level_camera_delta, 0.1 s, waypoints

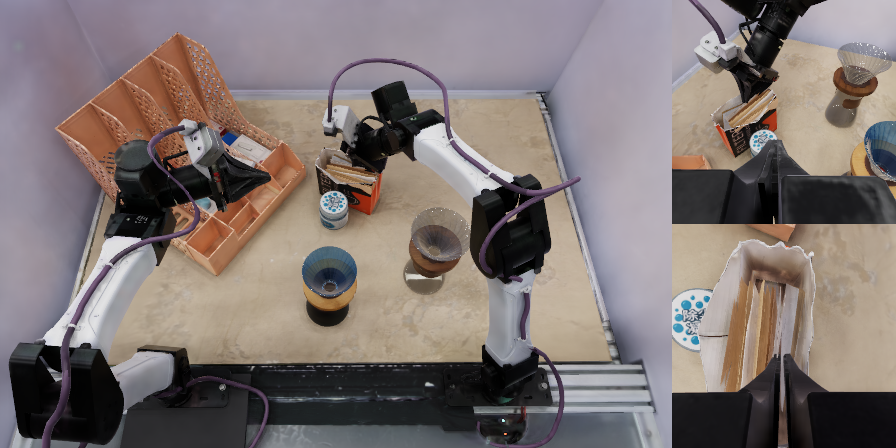R 45 838 610, -61 74 28, 26 -14 95, 3. L -123 670 464, 92 4 38, 38 -2 -93, 0. Camera 966, 0 88 48, 100 0 0

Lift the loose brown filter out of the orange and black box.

R499496501501501501499 L500500500501500501500
